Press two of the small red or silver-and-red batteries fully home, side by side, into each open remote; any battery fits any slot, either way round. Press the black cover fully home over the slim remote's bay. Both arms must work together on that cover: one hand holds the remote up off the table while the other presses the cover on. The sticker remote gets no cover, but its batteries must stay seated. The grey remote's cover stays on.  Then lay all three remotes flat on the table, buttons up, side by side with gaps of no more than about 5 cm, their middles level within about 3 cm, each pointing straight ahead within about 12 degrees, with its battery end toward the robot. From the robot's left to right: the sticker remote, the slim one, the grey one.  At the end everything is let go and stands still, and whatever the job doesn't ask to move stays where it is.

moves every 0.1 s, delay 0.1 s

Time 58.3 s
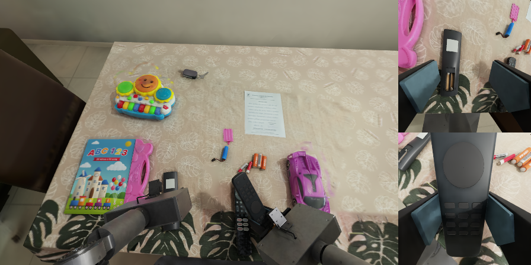C561 R540634260462584540582510557047e629566223 L479628272517589542596475514065e417590215

R510510496485522492490e471515498 L488513505512509517500e507513486
R507511492484520493490 L492509504509506512500e510516482
R507508495486518493490 L496509500506504508500
R507507497488516493490e474508497 L497505500503502505500
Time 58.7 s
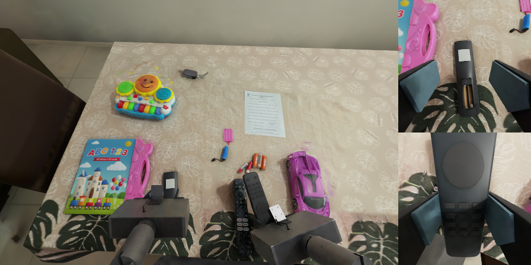C561 R544639258484595528596508528047e618568224 L474633274503583555600496500065e419594210

R506507497489515494490e476513494 Le509509488
R504512494489515495490 Le512512484
R505514496489514495490 L501501498
R503516498494508497490
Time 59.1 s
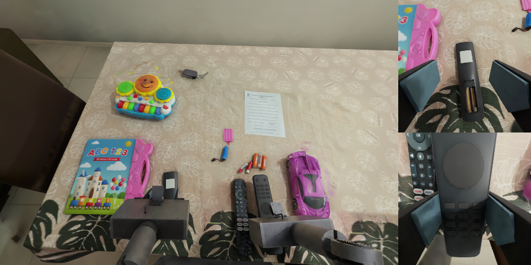C561 R548643257498599513600502504047e608570223 L474634274501582557600500499065e421597206

R500516500498503499490e491515490 Le511508487
R500513500e494516489 Le516511482
R499510498 L501502498
R499505499
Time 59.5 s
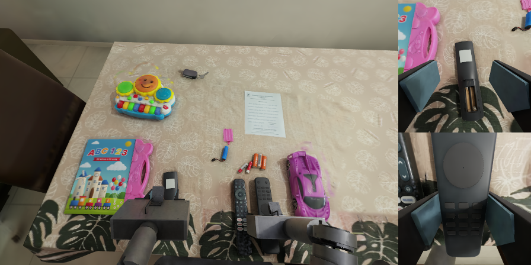C561 R548649257500600509600500498047e604574221 L474634274501582557600499499065e424599203

Le507505491
R500500500500500500514 Le507505491
R500500500500500500512
R500500500500500500509
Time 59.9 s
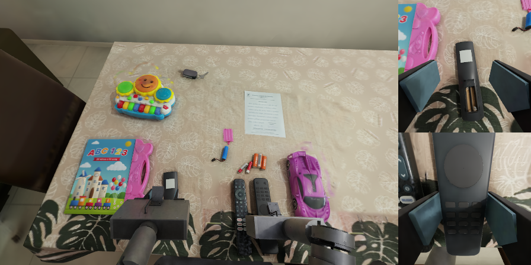C561 R548649257500600509600500498055e603574220 L474634274501582557600499499065e425599202

hold
hold
hold
hold
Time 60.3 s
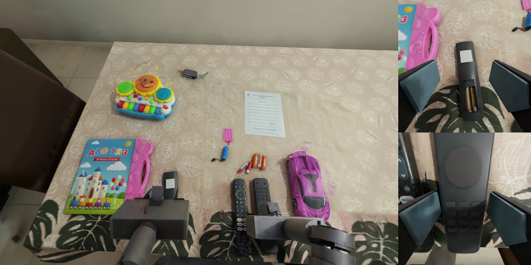C561 R548649257500600509600500498059e603574221 L474634274501582557600500499065e426599201

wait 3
R500487501501500500500 L503507502497496500500
R501475502502500500500 L506514505493491499500
R508473519514500500500 L506514505494492499500
R515476533525500500500e523512493 L505513504496494500500
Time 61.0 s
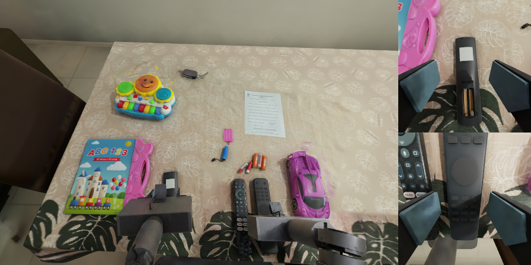C561 R548643259500599515600500498059e605573221 L475638275497585552600500507065e430598202

R517482533526499500465e523518487 L502513501498497500500
R516488530525500500465 L501511501
R513491523519500500480 L500507500
R510494515513500500495 L500502500
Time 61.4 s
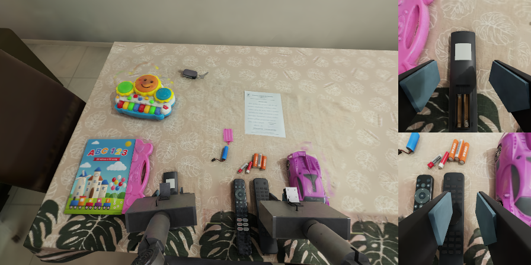C561 R555634273501586551600500499028e614578218 L476643276495587550599500510065e433597203

R505497508507500500500
R502501501
hold
hold
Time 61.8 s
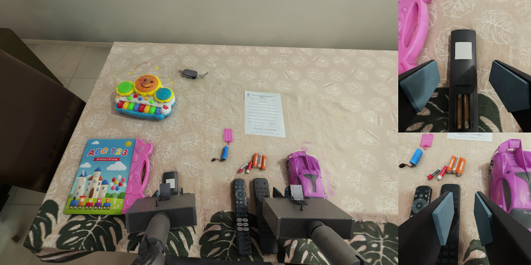C561 R557633276501581558600500499025e617579216 L476643276495587550599500510065e433598202

hold
L499505501
L498509502501499499500
L498510501
L499510499
L499510499
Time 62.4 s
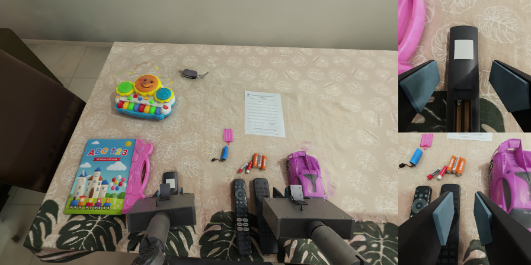C561 R557633276501581558600500499025e617579216 L476646276496586550599498511065e432598202

L499509500
L500505500
hold
L500500500500500500460
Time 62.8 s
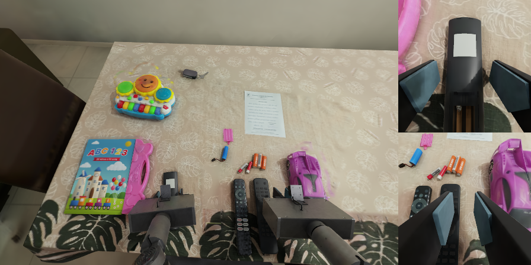C561 R557633276501581558600500499025e617579216 L476649276496586550599498511065e432599201

L500500500500500500460
L500501500500500500460
L500500500500500500460
L500500500500500500460
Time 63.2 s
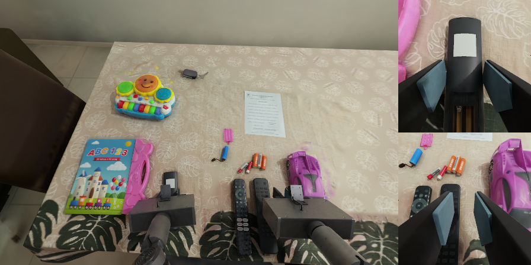C561 R557633276501581558600500499025e617579216 L476649277496586550599498511047e432599201

L500500500500500500460
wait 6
L501490500
L503479500
L514483498500502500490
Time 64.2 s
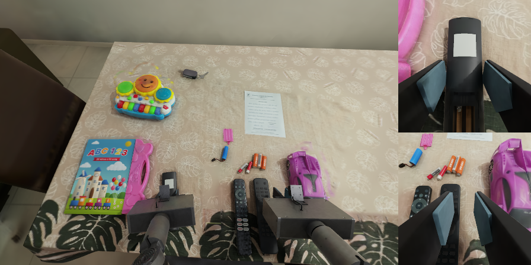C561 R557633276501581558600500499025e617579216 L475647276495586550599499512047e432598201

L523490497500503500490
L528495496500503500490
L530497495500503500490
L531498495500503500490
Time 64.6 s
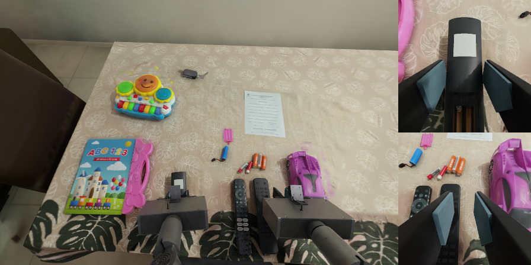C561 R557633276501581558600500499025e617579216 L485643274497587549600499508047e439596202

L531498495500503500490
L529498495500503500490
L528498496500503499490
L528497496500503499490
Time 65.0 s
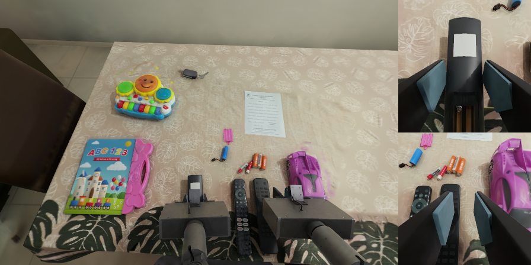C561 R557633276501581558600500499025e617579216 L497643272499587549600499504047e447593203

L529497495500503500490
L524503496
L518507499501502501490
L509511500
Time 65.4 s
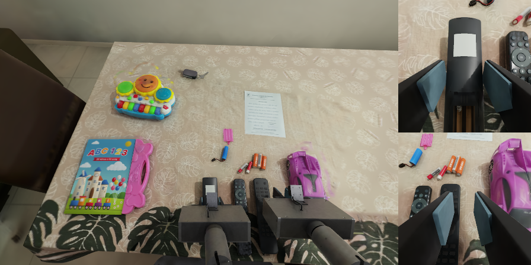C561 R557633276501581558600500499025e617579216 L508644270501587550600499500047e451588206

L502513501
L500511500
L500509500
L501504500
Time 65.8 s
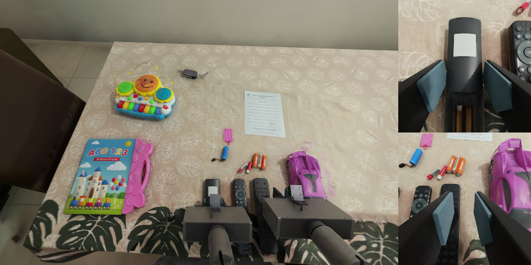C561 R557633276501581558600500499025e617579216 L509648270502587550600499499047e452587207

hold
L501500500500500500514
L500500500500500500512
L500500500500500501509
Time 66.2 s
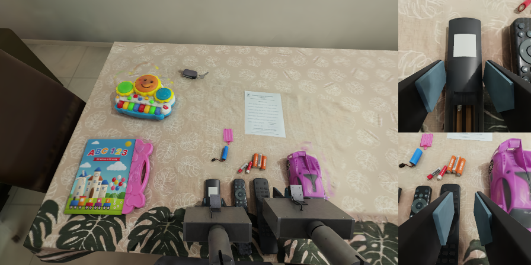C561 R557633276501581558600500499025e617579216 L509649270502587550600499499054e452587207

hold
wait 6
L500490500
L499480500
L487477501500502500500
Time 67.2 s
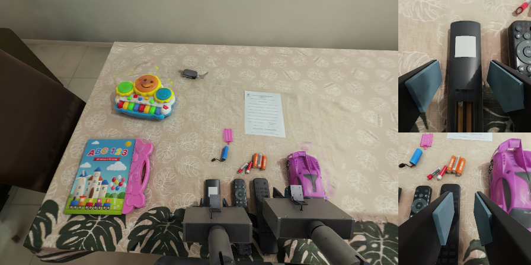C561 R557633276501581558600500499025e617579216 L509646270501587550600499499059e450588207

L475479501500505499500
R493502508501501500506 L461485502500506500500e467522490
R487504517503501500506 L454488501500507500500e464524485
R477505527505502500500 L451492499500506500500
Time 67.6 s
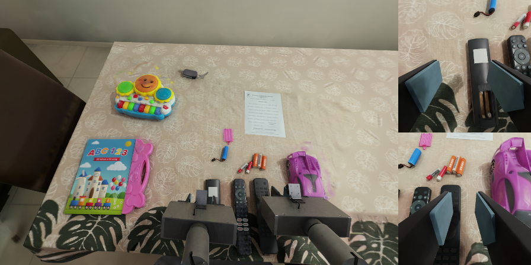C561 R555635278501581559600500498029e614579217 L498637271506586550600499490059e440592207

R471507535507503499500 L451490501500507500500
R469507535507503499500e454498498 L452490501500507500500
R471507533506502500500e453497495 L452489501500507500500e467511487
R476506526505502500500 L459491501500506500500e477510484
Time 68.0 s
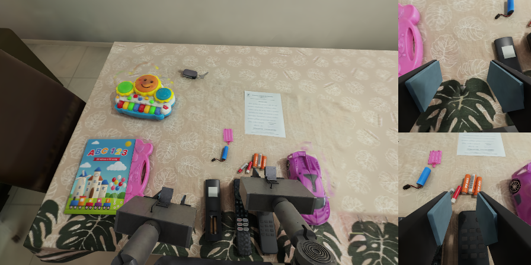C561 R544637293504575566600500494030e598577217 L477633271511586549598499480059e422597206

R481504522505502499500 L467494500500504500500
R486506515503501500500 L474495500500504500500
R490507509502500500500 L480496501
R496509505 L489498501e498503495
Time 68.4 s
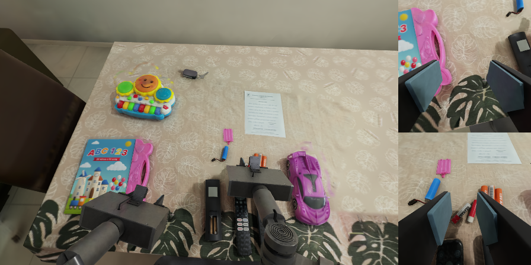C561 R537640301506571570600500492030e584576215 L464630272515586548596499473059e413599202

R498511501 L497499500e505504495
R500507499
R500502499
hold
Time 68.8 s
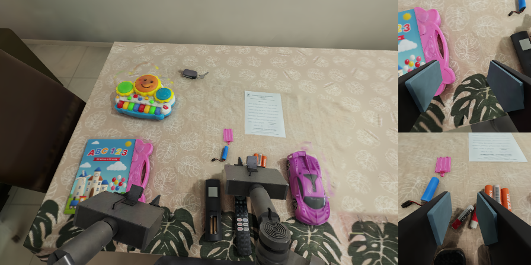C561 R537643302506570571600500492030e580576213 L463630272515586548596499473059e413600201

hold
hold
R500502499500500500469
R500504499500500500469
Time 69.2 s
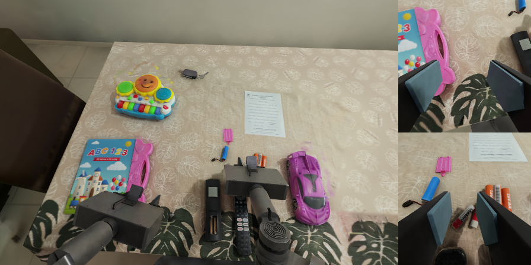C561 R537643302506570571600500492023e580576213 L463630272515586548596499473059e413600201

R499505499499500500484
R499506499
R500505499
R500504499
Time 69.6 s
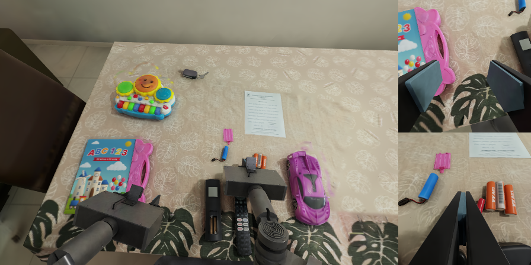C561 R537645302506571571600500492000e579576212 L463630272515586548596499473059e413600201

R500504500
R500504500e497496502
R497502497e497495503
R494500495
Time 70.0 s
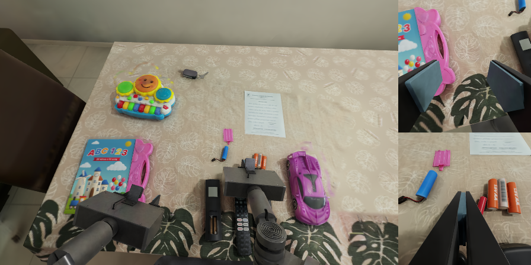C561 R536646301506570571600500492000e578576212 L463630272515586548596499473059e413600201

R493500493
R493501493
R492501493
R492501493
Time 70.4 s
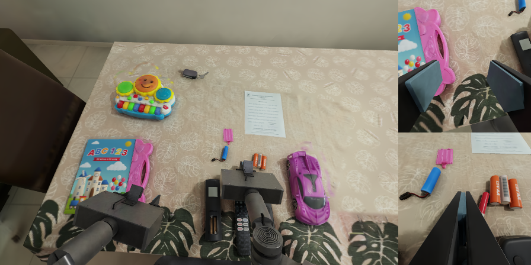C561 R534646299507570571600499491000e577575212 L463630272515586548596499473059e413600201

R496500496
R499500498e500497503
R500498499
R500494500
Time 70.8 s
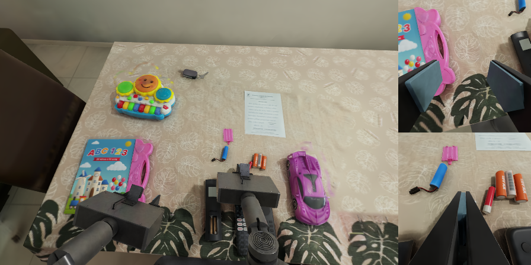C561 R532646297506571571600500492000e576575211 L463630272515586548596499473059e413600201

R500493500
R500493501
R500497501500500500531
R501500500500500500531
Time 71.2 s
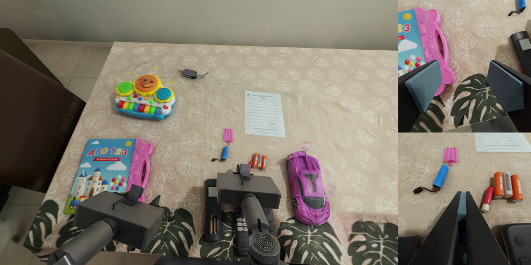C561 R532645297506571570600500492005e578574213 L463630272515586548596499473059e413600201

R501501500500500500520
R501502501
hold
Re499496503
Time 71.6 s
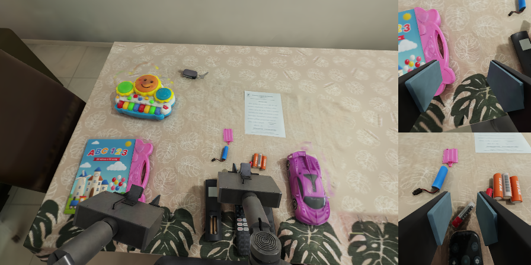C561 R532645297506571570600500492030e578574213 L463630272515586548596499473059e413600201

Re500496503
hold
hold
hold
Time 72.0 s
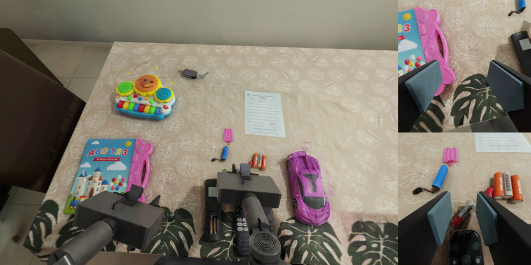C561 R532645297506571570600500492030e578574213 L463630272515586548596499473059e413600201

hold
hold
hold
hold
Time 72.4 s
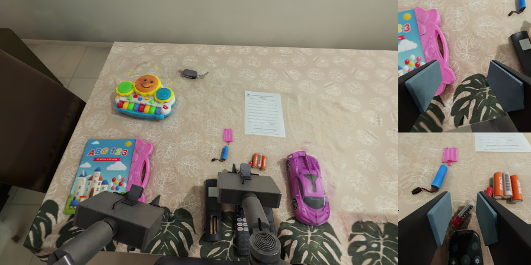C561 R532645297506571570600500492030e578574214 L463630272515586548596499473059e413600201

hold
R500503500
R500507500500499500500
R499508500
R500508499501499499500
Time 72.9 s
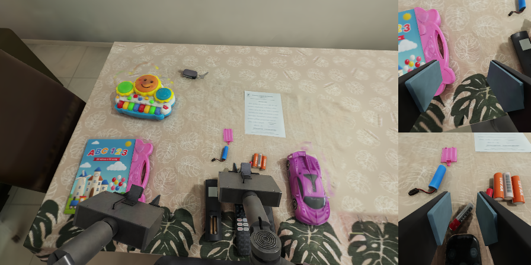C561 R533646298505571571600500492030e578574213 L463630272515586548596499473059e413600201

R500505499
R499502499
R499500500500500500469
R500500500500499500469
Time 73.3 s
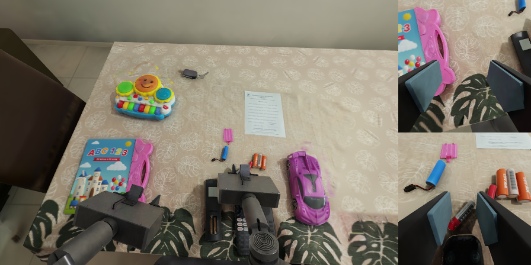C561 R532648298505570571600499493023e577575212 L463630272515586548596499473059e413600201

R500500500500500500484
R500500500500500500490
R500500500500500500490
R500500500500500500491
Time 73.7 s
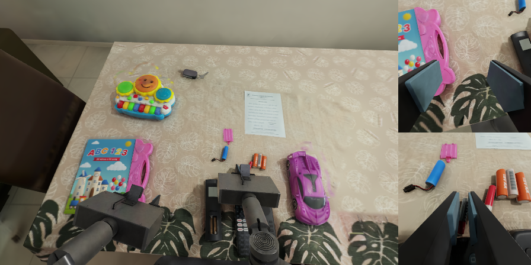C561 R532648298505570571600499493010e577575212 L463630272515586548596499473059e413600201

hold
hold
hold
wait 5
R500488500
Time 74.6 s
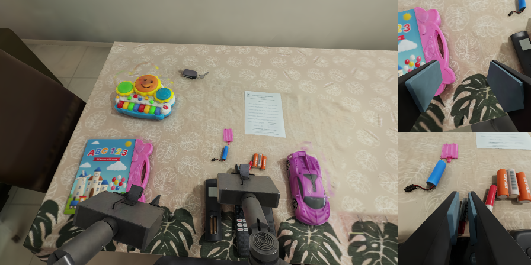C561 R532648298505570571600499493010e577575212 L463630272515586548596499473059e413600201

R500476500
R493475488502497500491
R485481474503494500491
R479490462504492500491
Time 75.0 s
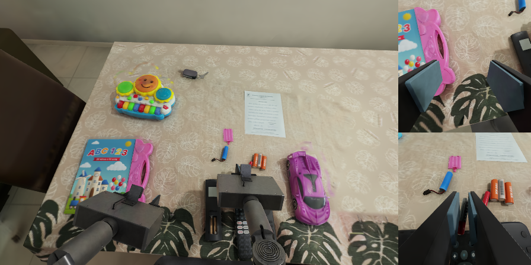C561 R530639294503568573600499497010e582573216 L463630272515586548596499473059e413600201

R477496458505492500491
R475499455505491500491
R475499455505491499491e498519483
R479500461504492499491e496517483
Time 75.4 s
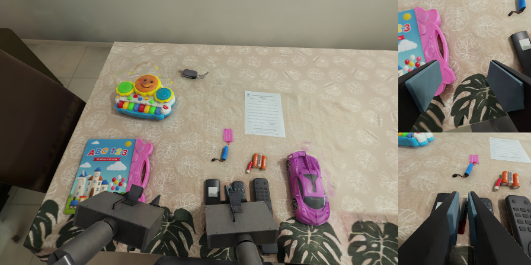C561 R520637276494562578600498509010e585578213 L463630272515586548596499473059e413600201

R482501466503494500491
R486501476503496500490
R489503483501497500490
R492505488
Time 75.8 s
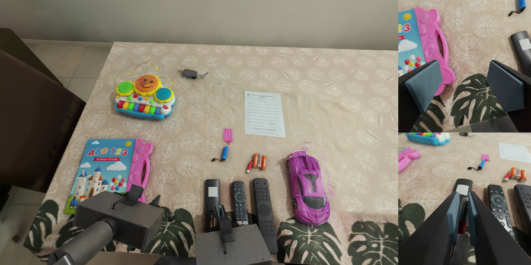C561 R513637264488559580599497517010e583583208 L463630272515586548596499473059e413600201

R494508490
R496505495
R498501499
hold
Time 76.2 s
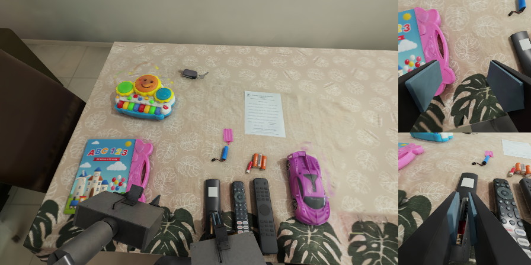C561 R511639260488559580598497518010e581584206 L463630272515586548596499473059e413600201

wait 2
R498504497
R496507494500501500490
R494508493
R493508493500502500490
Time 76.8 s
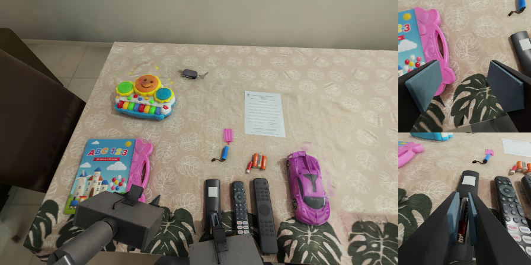C561 R509641259488559580599497517010e579584204 L463630272515586548596499473059e413600201

R497504496
R498500498
hold
hold
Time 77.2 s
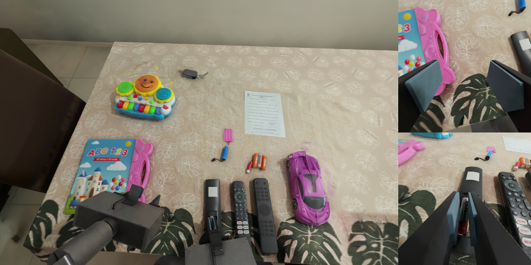C561 R508643258489559580599497515010e576585202 L463630272515586548596499473059e413600201

hold
R500501500500500500514
R500501500500500500506
hold
hold
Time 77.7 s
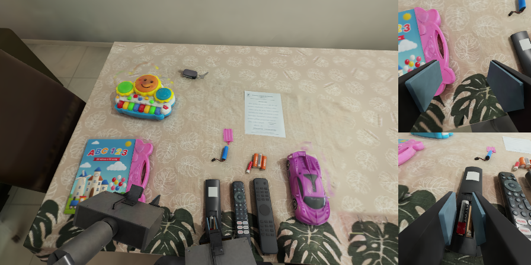C561 R508643258489559580599497515017e576585202 L463630272515586548596499473059e413600201

hold
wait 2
R501496500
R500493499
R500492499
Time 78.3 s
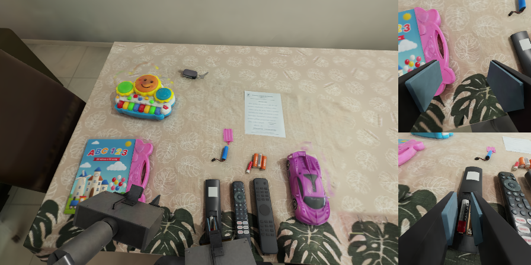C561 R508642257489559580599497516016e577585202 L463630272515586548596499473059e413600201

R500492500500499500500
R501497507500499500484
R503501515500500500484
R502504510
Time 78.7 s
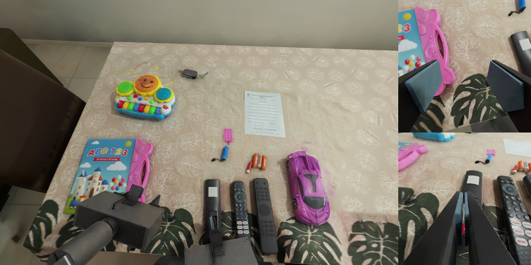C561 R508640259488559580599497516001e577584204 L463630272515586548596499473059e413600201

R501508502
R500508496
R500506494
R500505496
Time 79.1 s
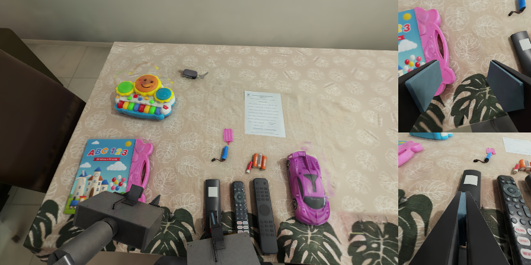C561 R509642260489559580599497516000e578584204 L463630272515586548596499473059e413600201

R500504498e501505495
R500503499e502505495
R500504499
R500504499
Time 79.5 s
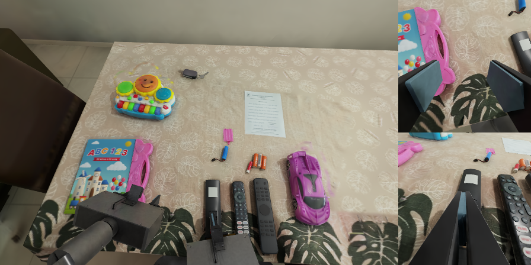C561 R508643260489558581599497516000e577585202 L463630272515586548596499473059e413600201

R500504499
R500503499
R500503499
R500502499
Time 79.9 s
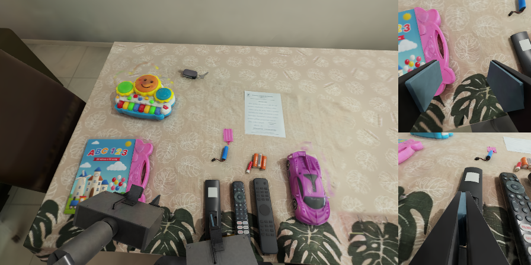C561 R508644260489558581599497516000e577586201 L463630272515586548596499473059e413600201

hold
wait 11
R502491502
R505480505500501500500
R519485523499506501500
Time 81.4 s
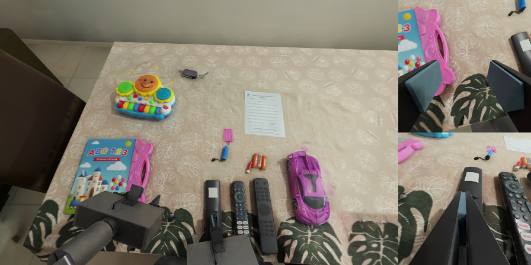C561 R509642259489559580599497516000e578585202 L463630272515586548596499473059e413600201

R531495538498511501500
R538500546498513501525
R539500548498513501525
R539500548498513501514
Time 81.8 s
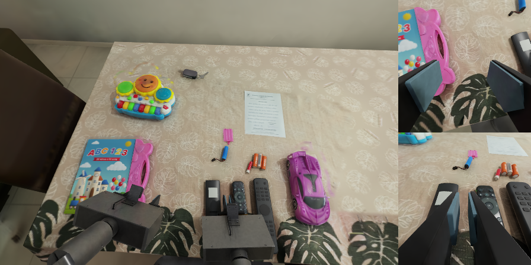C561 R522640275500561579600499501017e582583208 L463630272515586548596499473059e413600201

R538500546499512501500
R532500539499510501500
R527500532499509500500
R519502523499507500500
